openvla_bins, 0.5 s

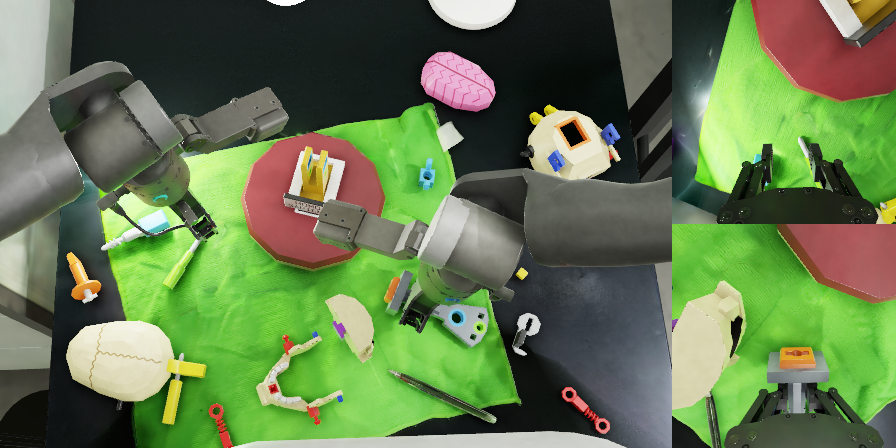R 91 87 892, -9 27 96, 39 -88 28, 16. L -160 -12 889, 5 23 97, 58 79 -22, 34. Camera 891, 0 -31 -95

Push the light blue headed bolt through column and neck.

128 128 128 128 128 128 0 115 127 128 109 109 143 115
